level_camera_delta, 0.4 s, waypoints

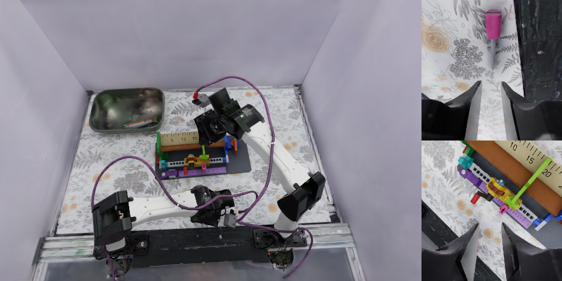R -20 710 396, -58 77 27, 69 29 67, 31. L -40 911 172, 6 100 0, -20 1 -98, 25. Camera 966, 1 88 48, 100 -1 0

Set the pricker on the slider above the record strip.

R500497496499498501501 L505498495498501499501
